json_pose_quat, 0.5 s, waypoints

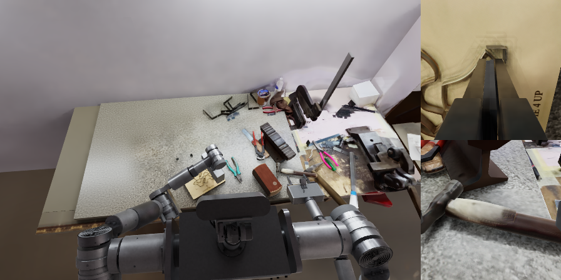R 360 -416 85, 91 1 -41, 2 -100 2, 80. L 418 20 47, 0 -1 -100, -88 -47 0, 0. Camera -95 45 1246, 53 -2 -85, -7 -100 -2
{"right": {"position": [0.360, -0.416, 0.085], "rotation": [0.004, 0.838, 0.014, 0.545], "gripper": 0.080}, "left": {"position": [0.418, 0.020, 0.047], "rotation": [0.005, 0.857, -0.515, 0.004], "gripper": 0.000}}

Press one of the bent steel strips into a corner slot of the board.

{"right": {"position": [0.362, -0.417, 0.087]}, "left": {"position": [0.418, 0.013, 0.043], "rotation": [-0.004, 0.856, -0.517, 0.002]}}
